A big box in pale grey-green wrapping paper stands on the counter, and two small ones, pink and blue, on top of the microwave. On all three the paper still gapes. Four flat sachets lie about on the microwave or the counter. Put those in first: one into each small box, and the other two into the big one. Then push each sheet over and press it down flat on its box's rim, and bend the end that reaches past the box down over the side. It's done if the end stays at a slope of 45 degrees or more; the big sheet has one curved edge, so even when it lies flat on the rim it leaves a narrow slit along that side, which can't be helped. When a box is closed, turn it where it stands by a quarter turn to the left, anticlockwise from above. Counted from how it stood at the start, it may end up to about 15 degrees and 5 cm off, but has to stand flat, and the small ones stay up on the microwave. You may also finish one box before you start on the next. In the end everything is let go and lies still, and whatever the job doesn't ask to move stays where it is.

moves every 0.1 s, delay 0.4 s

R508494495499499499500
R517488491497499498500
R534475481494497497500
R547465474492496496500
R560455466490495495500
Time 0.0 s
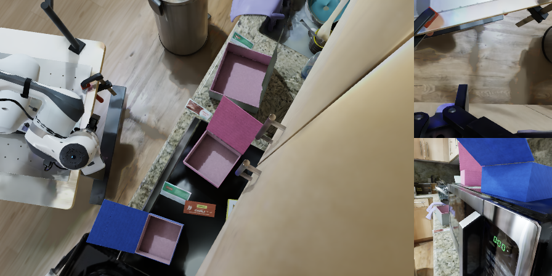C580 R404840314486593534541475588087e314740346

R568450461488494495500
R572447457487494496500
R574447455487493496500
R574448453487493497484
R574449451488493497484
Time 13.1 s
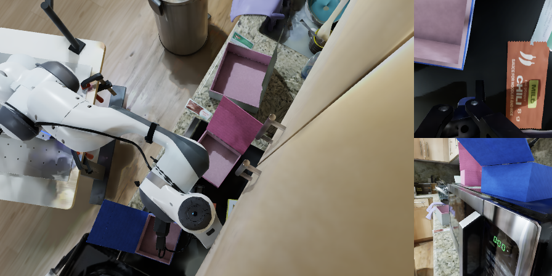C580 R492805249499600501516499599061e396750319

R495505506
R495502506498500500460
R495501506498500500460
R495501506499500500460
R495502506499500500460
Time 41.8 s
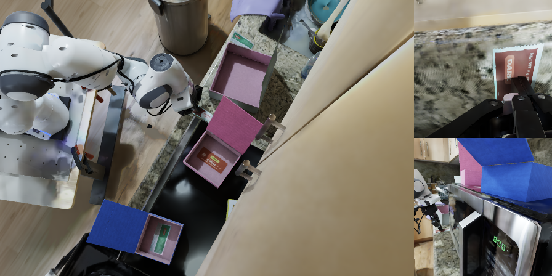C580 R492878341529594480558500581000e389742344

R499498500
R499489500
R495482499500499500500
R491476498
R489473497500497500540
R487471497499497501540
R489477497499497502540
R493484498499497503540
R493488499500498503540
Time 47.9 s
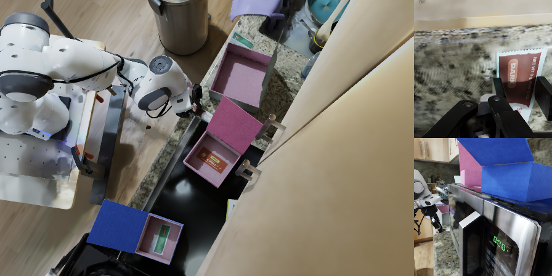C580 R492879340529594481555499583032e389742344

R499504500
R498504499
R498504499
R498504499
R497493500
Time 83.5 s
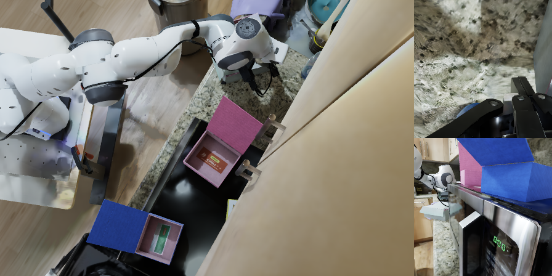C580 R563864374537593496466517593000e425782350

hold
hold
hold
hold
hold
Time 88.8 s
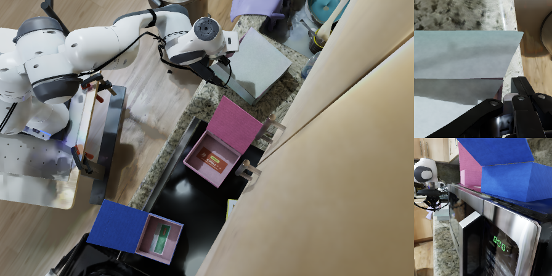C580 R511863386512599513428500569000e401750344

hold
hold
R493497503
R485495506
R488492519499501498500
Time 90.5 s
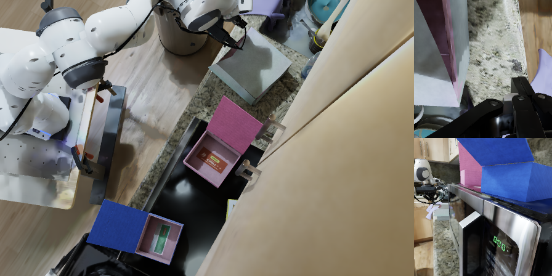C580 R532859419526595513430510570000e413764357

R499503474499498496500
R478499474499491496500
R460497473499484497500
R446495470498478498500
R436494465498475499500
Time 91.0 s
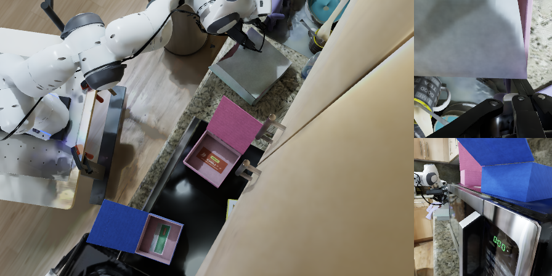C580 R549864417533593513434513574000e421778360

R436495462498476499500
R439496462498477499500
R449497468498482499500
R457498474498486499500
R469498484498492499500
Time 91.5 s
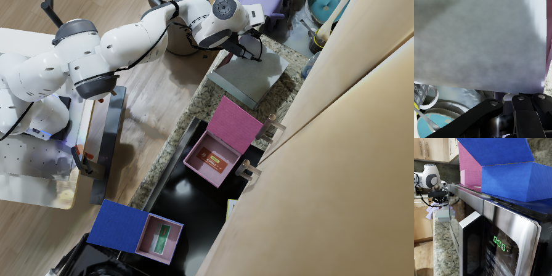C580 R541864409532592520421515559000e418769350

R477498491499495498500
R484498495499498498500
R488497496
R490497496
R491496495
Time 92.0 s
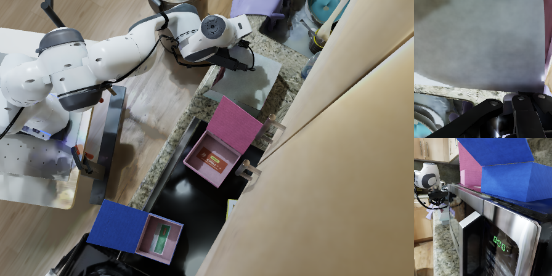C580 R529864401527593525411515543000e412760341

R491497495
R492498496
R495500497
R497501499
hold
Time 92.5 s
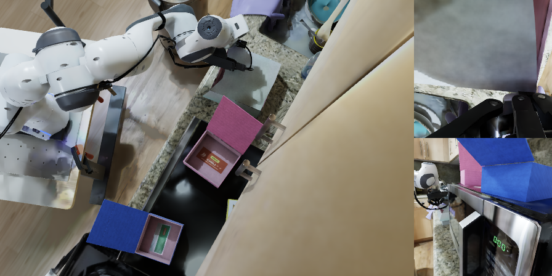C580 R527863400528593525410516542000e410758341

R502502500
R503502500
R503501500
R503501500
R503501501
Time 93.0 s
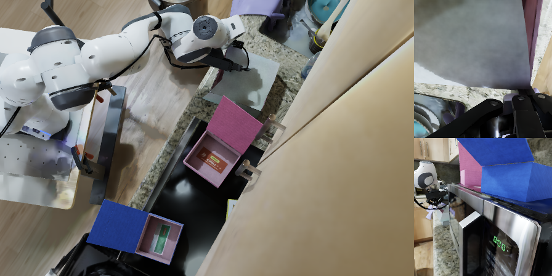C580 R524863400528593525410517541000e408756340

R503501501
R503501502
R503501502
R503501502
R503501502
R503501502
R502501502
R501501502
R501501502
R500500502
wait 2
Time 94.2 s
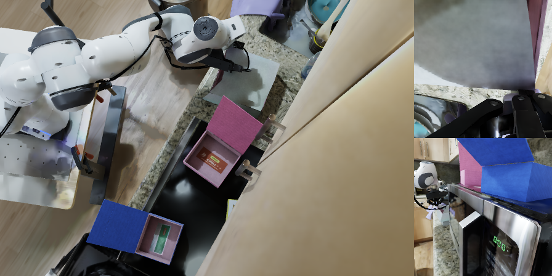C580 R525863399529593525411517542000e409757340

hold
hold
hold
R498496508
R496491516
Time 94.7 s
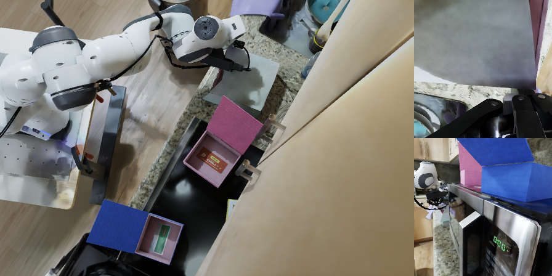C580 R525863400529593525410517541000e409757341

R496479516498501501500
R497468512496503501500
R499451491493506501500
R501437472491508500500
R502426450489509500500
R501421437488510499500
R500420429488511499500
R499422427488511499500
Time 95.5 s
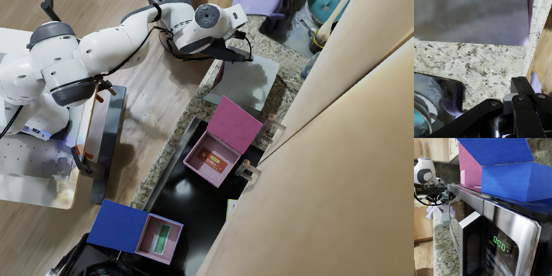C580 R526855405528593523410517540000e407755343

R500425426488511499500
R501427427489510499500
R502428428489509498500
R504429428489508498500
R504428428489508498500
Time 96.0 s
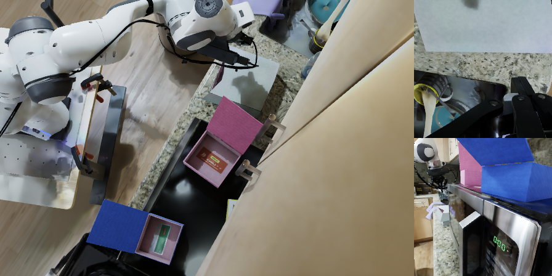C580 R529826383531595508415524546000e397747343

R504428428488508498500
R505428428488508498500
R505428429488507498500
R504433430489507498500
R504438432490507498500
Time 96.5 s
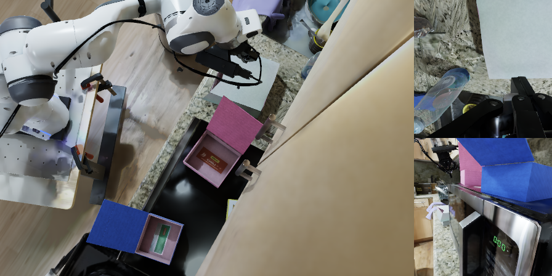C580 R531799358534594494421532552000e391743341

R502452438492506498500
R501464444494505498500
R500478455496503499500
R499487464497502500500
R499495476497502500500
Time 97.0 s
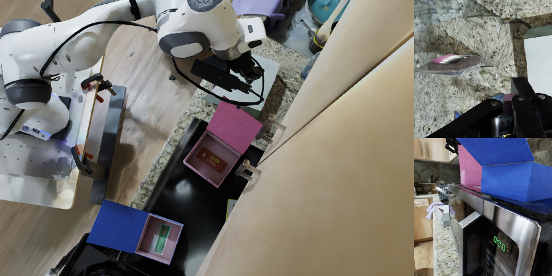C580 R530772334536591478427542554000e391743339

R500499486
R501502491
R501502493
R501502493
R501502493
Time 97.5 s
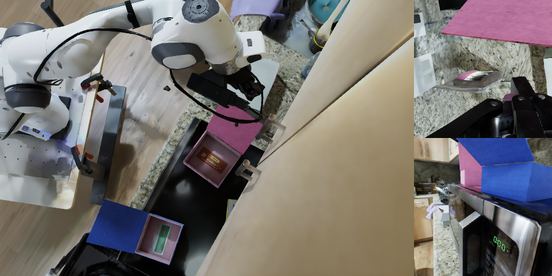C580 R529763321537589474429545554000e391743337

R501502494
R501502496
R500501498
hold
hold
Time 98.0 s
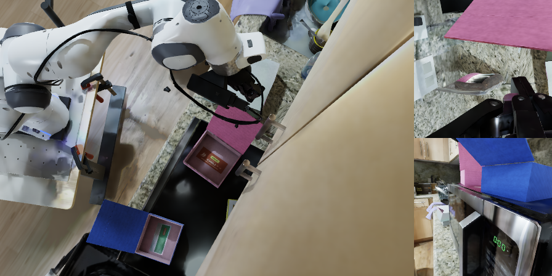C580 R529763320537589473429546554000e392743337

hold
hold
hold
hold
hold
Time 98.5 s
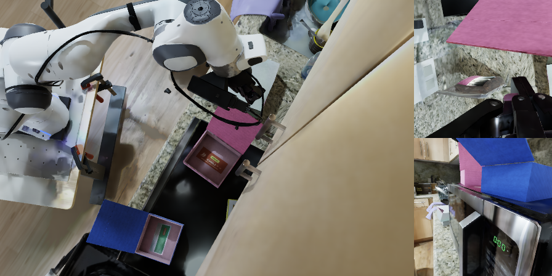C580 R529763319536589472429546554000e392743337

R493500490
R486499480
R475495466
R465490458
R458488454501497501500
R454488452501497501500
R454495451502497502500
R455503451503497502500
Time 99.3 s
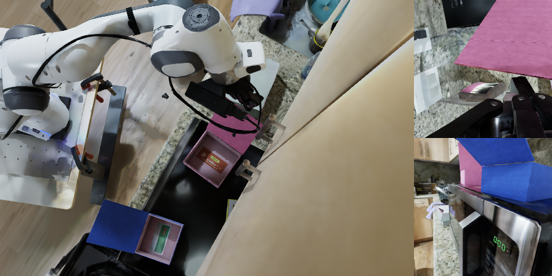C580 R527763312535589471430545556000e390743335

R457514453503496503500
R459523454503496503500
R461533458504496503500
R463539462504497503500
R465544465504497503500
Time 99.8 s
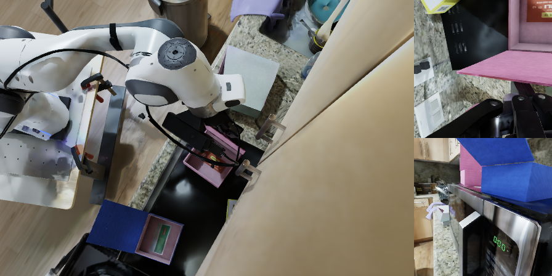C580 R513759293532591473429542557000e381738333

R466547467504497503500
R468548470504497502500
R469548473504497501500
R473545482503497499500
R476542490502497498500
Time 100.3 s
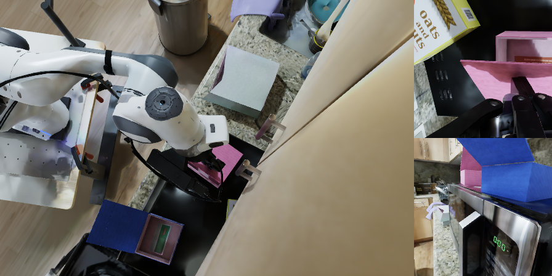C580 R501771277526594477427534559000e374736332

R482537500501497498500
R486533507501497497500
R491526510501497497500
R494521512501497497500
R494513510501498497500
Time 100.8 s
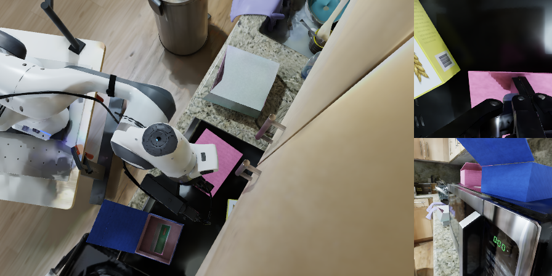C580 R494789267521596480425529559000e372735331

R495507509501498497500
R495502507501498496500
R495499506500499496500
R495498506500499496500
R495498505501499497500
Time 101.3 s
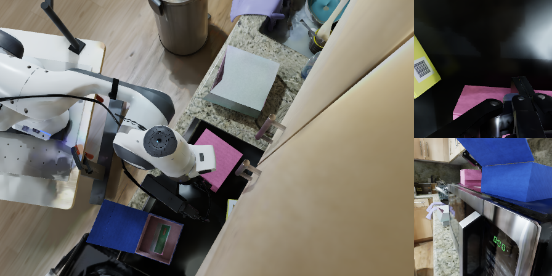C580 R493798268521596481424529559000e370735332

R494499505
R495499503
R497500501
hold
hold
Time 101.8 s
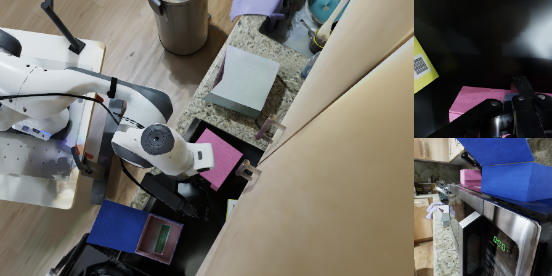C580 R493799270523595481425530558000e369734333

R502501498
R502500498
R502500499
R503500499
R503500499
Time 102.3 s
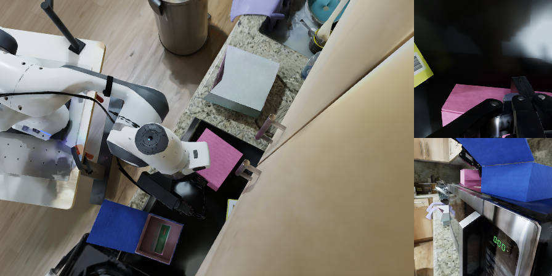C580 R491798270524595481425531558000e367734334

R503500499
R502500499
R502500499
R502500499
R502500499
R502500499
R502500499
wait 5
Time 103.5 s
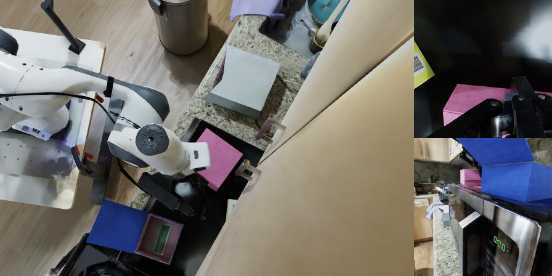C580 R492798270524595481424531558000e367734334

hold
R492496493500502500500
R486491486501503500500
R477488486504511500500
R470486489507519500500
R465488503511531500500
R464490515513540500500
R464493527514546501500
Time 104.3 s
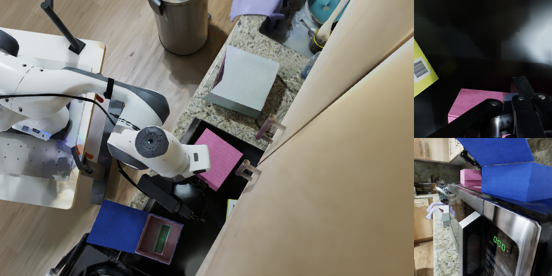C580 R491798268524595481425531559000e367734334

R465496533514549502500
R466499538514551503500
R467502540513552503500
R472506542511553504500
R475509543510553505500
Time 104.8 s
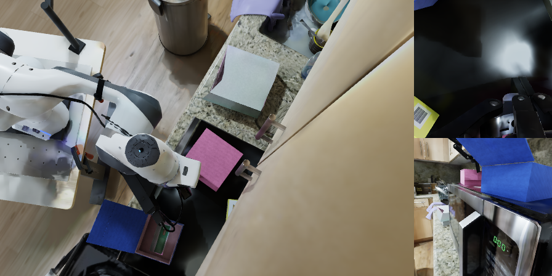C580 R482795269518598487454520587000e364733335

R481510541508550506500
R486511537507547506500
R494510527505541506500
R500509518504536506500
R511507502502526505500
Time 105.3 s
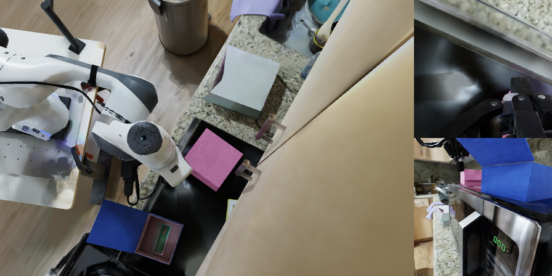C580 R475795283508600496513503599000e362733338

R521505490501517504500
R525503479501504503500
R524502473500495503500
R524502466499484503500
R524500460498476503500
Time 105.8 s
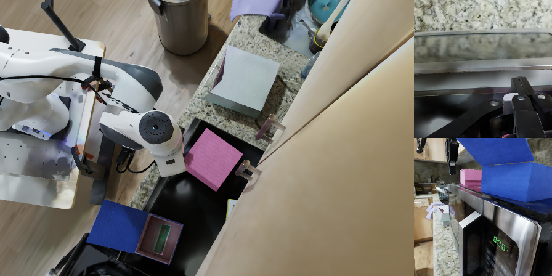C580 R476798292502600500553499585000e364733338

R523499461498475502500
R523499465498476502500
R518499472498481502500
R514499478498485503500
R507499485498491503500
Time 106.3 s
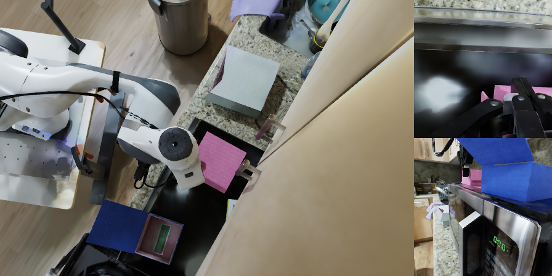C580 R486799283502600501541498591000e374736330

R502498489498495502500
R499498492498498502500
R496498494498499502500
R495498494498499502500
R495499495498499502500
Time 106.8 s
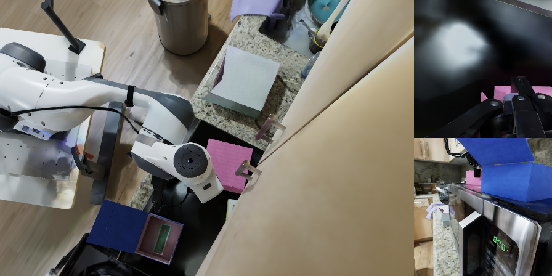C580 R492799276502600502521498598000e382740325

R496499495
R497500497
R498500498
hold
hold
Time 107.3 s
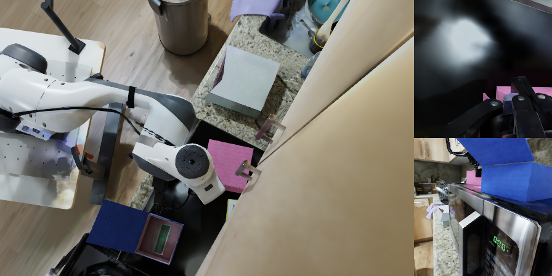C580 R492799275501600501519499598000e383741324

hold
hold
R491497498500502500500
R482493494499503500500
R480485496499510498500
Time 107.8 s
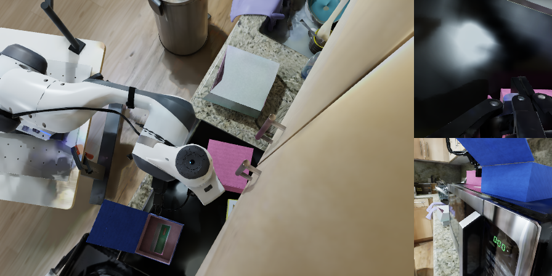C580 R491799274500600500519500598000e383741324

R480478500498516496500
R492471511497526494500
R503467520496533492500
R520467526497540490500
R535467528497543489500
R548471526497545487500
R556475522497545485500
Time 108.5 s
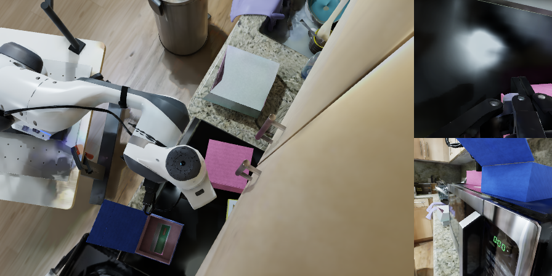C580 R489792272503600498533501594000e380740325

R564486518498545483500
R569496515498545482500
R572507513499543482500
R574515512499542481500
R573522510500541482500
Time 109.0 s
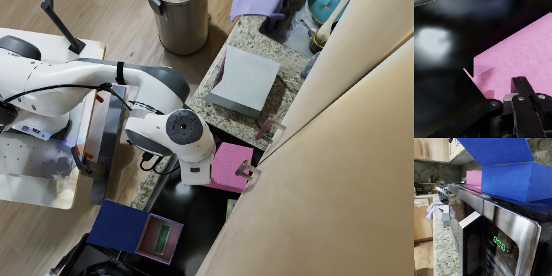C580 R501780281513599490575497566000e382740328

R570526508501540482500
R560529506504536485500
R552531504506533486500
R537528501507527489500
R526524500508523491500
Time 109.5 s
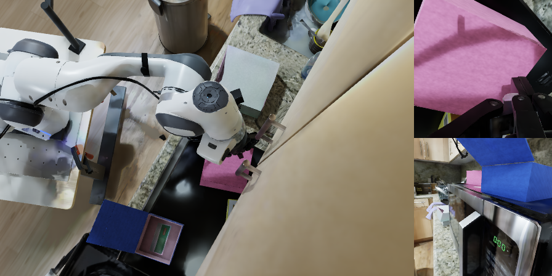C580 R525784286525594477596480522000e393745328

R509515502507517493500
R495508506506512495500
R484502514505503496500
R474500520504495497500
R462499526503485498500
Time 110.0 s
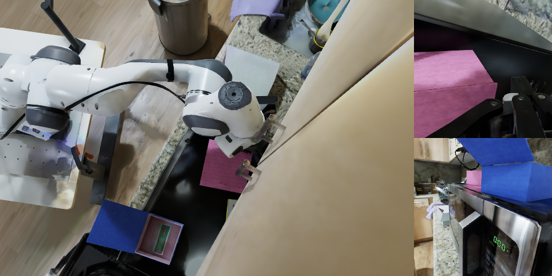C580 R538796286527593474594469488000e403753327

R452499530503476499500
R441500531502469499500
R433501529502465500500
R430504524501465500500
R430505520501466499500
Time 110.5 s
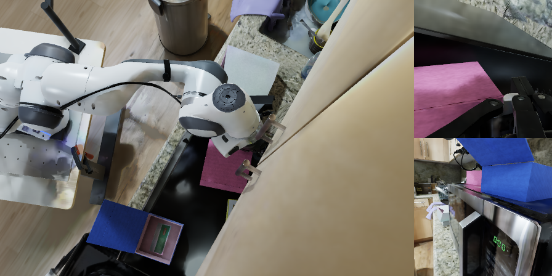C580 R537797289531593477594467490000e398750328

R437505515501471499500
R444505511501475498500
R456505507501482498500
R465505505501487497500
R475504504501493498500
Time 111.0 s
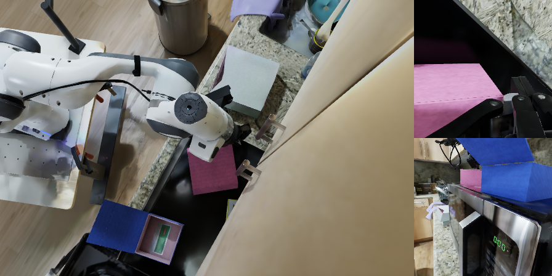C580 R520796297536593494590468530000e381739332

R483503503501497498500
R488502502
R490502502502500497500
R491501501502501497500
R491501501502501497500
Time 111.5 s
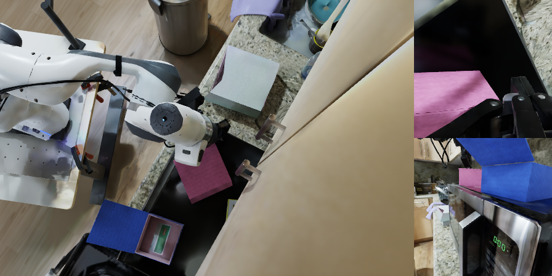C580 R509797299536593502581468549000e371735335

R491500501
R493501501
R496501502
R499502502
R502501501
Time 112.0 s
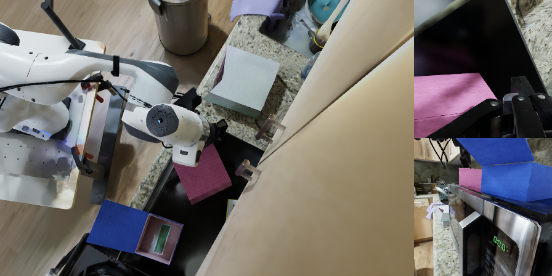C580 R508797299537593503580467550000e370734336

R503500501
R504500501
R504499501
R503500500
R503500499
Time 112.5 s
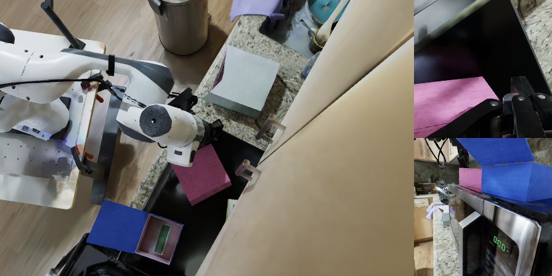C580 R505797299538593503580466549000e367734337

R503500499
R503500499
R503500499
R503500499
R503500499
R503500499
R502500500
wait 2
